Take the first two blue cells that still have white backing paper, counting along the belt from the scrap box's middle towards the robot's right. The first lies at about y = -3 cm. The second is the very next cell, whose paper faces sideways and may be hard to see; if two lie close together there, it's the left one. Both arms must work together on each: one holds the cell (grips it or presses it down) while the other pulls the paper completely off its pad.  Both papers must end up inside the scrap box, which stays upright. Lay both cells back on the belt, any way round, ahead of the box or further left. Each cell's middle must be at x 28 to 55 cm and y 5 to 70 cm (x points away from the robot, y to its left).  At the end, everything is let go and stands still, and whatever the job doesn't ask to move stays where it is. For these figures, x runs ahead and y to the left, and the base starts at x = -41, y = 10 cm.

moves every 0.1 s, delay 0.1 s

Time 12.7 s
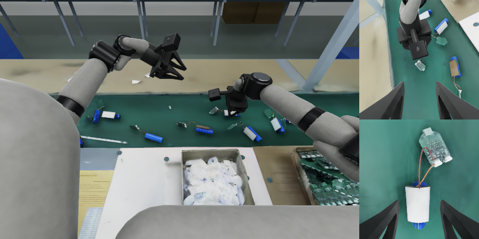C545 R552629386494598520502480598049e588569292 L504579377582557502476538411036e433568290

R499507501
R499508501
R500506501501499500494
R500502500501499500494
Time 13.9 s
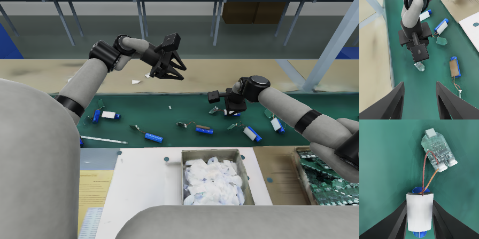C545 R552632386494597521502479598028e587571292 L504579377582557502476538411036e433568290

R499500499500500500494
R500501499499500500504
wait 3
R500488500500499501500 L497502501501500494500
R499477500500499502500 L493504503501500488500
R494469499502496509500 L493508503500499486500
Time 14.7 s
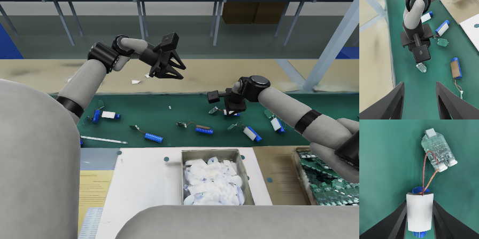C545 R551631386493598521501479598028e587571292 L502578378585553503478540411036e434569289

R493466501504494515500 L499509501500500487500
R495473499504492517500 L503504500501500488500
R493482495502492517500 L504501501501500488500
R490483494502493517500 L504501501501500489500e505506500
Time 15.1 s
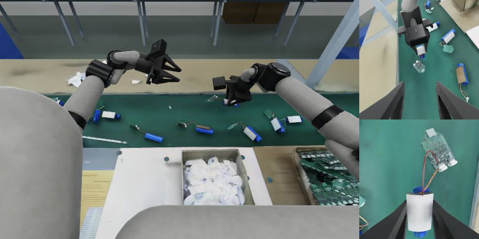C545 R548617386471593523497475597028e593570289 L500581379592538504486543411036e436575288

R487477496503493517500 L505502501501500489500e505505500
R486474497504492517500 L505501500501501490500
R485474496504492517500 L506500500501501490500
R483475494503492517500e497512495 L507500500501500490500
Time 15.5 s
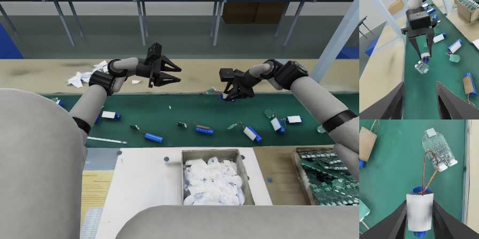C545 R544609385450584523494470595028e595572286 L501581380596526505492546411036e437577288

R482474494503492518500e495513497 L508500499501500490500
R478472493503492518500 L508500499501501489500
R475471493503491518500 L508500500501500489500
R476471493503491518500 L509500500501500490500
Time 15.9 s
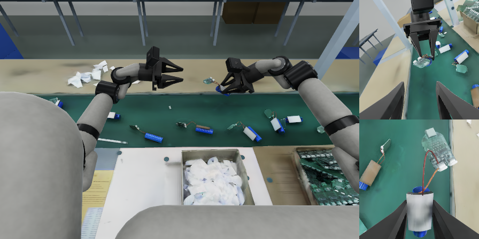C545 R537597383428566520492463593028e594576284 L503581380599511506500548412036e442581288

R476470494503492519500 L510499499501501490500
R476472493502492517500 L510498499501501491500
R478475494502493515500 L509499498501501494500
R482478495502495512500 L508499498501501496500e503499502
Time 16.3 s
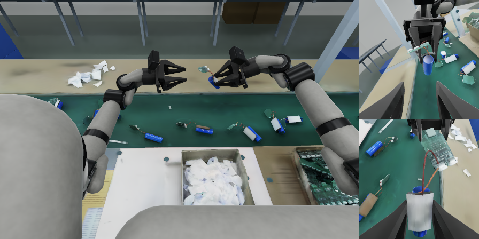C545 R528586381412546514491457590028e590579285 L506580381600499506506548412036e447584288

R485482496502496510500e497499503 L506499499e500497502
R488486496501496507500e499497503 L505500499
R490489497501497506500 L502498500
R493487499502498505500 L502498500
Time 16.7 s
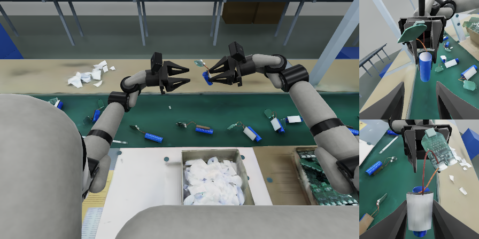C545 R523581379407536509491455589028e588580286 L508581380600496505506548412036e447584289

R493488499501498505500 L503499500
R494490499501499504500 L503499500
R494490499501499504500 L503498500
R494490499501498504500e501496502 L503499500
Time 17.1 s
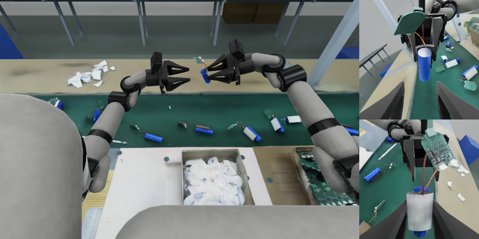C545 R521579378405531508492455589028e587580287 L508580380600496505507548412036e447583289

R494490498502498504500e501495503 L503500500
R497493500 L502500499
R500495501
R500496501 L502500499
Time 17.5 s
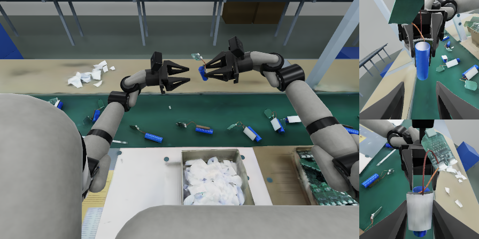C545 R519576378404527506492453588028e587579287 L508580380600496506507548412036e447583289

R500496500 L503500499
R500497500
R500497500
R499498500
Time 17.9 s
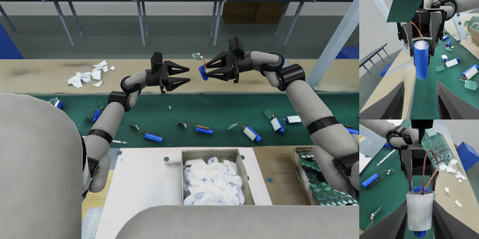C545 R519576378404527507493453588028e587579288 L508580380600496506507548413036e448583289

R499498500
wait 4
L511499501
L519498501499499501500
L522498500
L513497501
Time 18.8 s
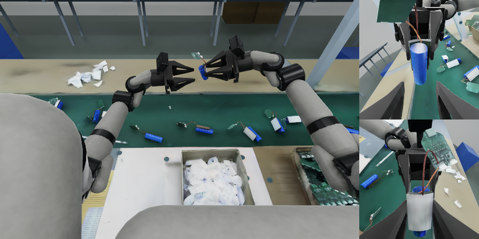C545 R519576378404527507493452588028e587579288 L513580380600497506507549413036e448584289

L509501502
L509501502
L509500501498500501500
L508499502
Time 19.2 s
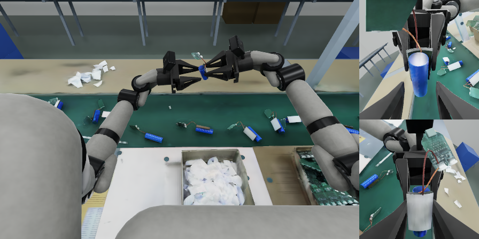C545 R519576378404527507493452588028e587579288 L518580380600497506507549413036e450584290

L504500502
L505499502
L506500501
L507500501
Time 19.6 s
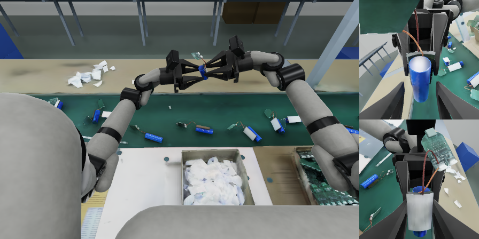C545 R519576378404527507493452588028e587579288 L520579381600498506507548413036e450584290

L504500502499500500464
L501500502499500500464
L500500501500500501478
L500501501499500501482
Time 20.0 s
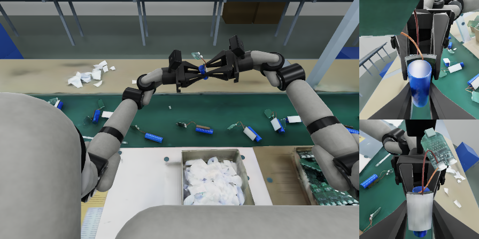C545 R519576378404527507493452588028e587579288 L521579381600498506507548413019e451584290

L500501501499500500482
L500501501499500500482
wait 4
R504499500
R508498499
R512496499
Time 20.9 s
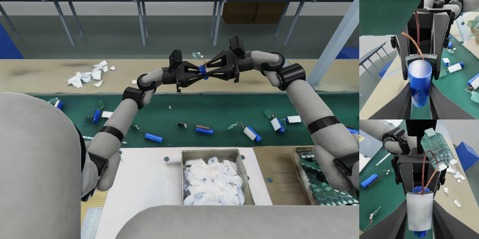C545 R519576378404527507493452588028e587579287 L522579381600498506506548412019e451584291

R515495498
R519494498 L497502500
R523493499 L495501501
R523495495495503495500e523486492 L485504504501499509490
